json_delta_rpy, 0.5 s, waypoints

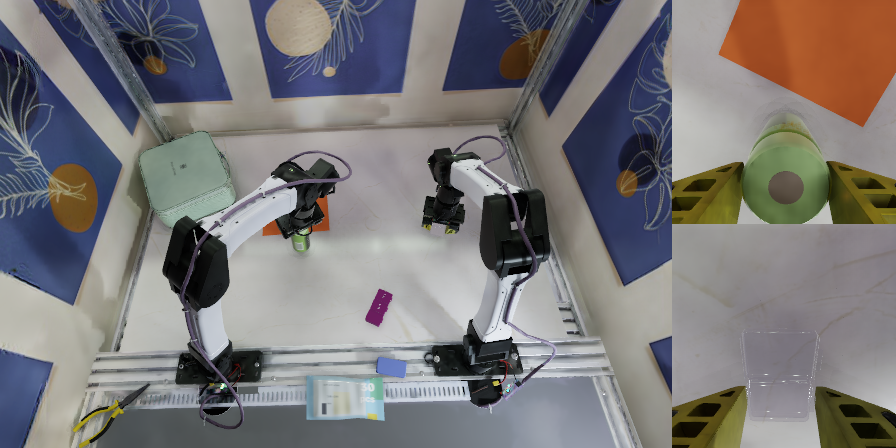R 337 -264 38, -7 0 -100, -29 -96 3, 38. L 324 113 110, 24 18 -95, 50 -87 -4, 46. Camera -161 -7 925, 51 2 -86, -2 -100 -4

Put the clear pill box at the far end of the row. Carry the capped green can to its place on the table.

{"right": {"position": {"x": -59.8, "y": 46.6, "z": 13.9}, "rotation": {"roll": 0.4, "pitch": -3.5, "yaw": 10.7}, "grip": 0.00}, "left": {"position": {"x": -46.3, "y": 87.7, "z": 17.6}, "rotation": {"roll": -0.7, "pitch": -2.8, "yaw": 26.1}, "grip": 0.00}}
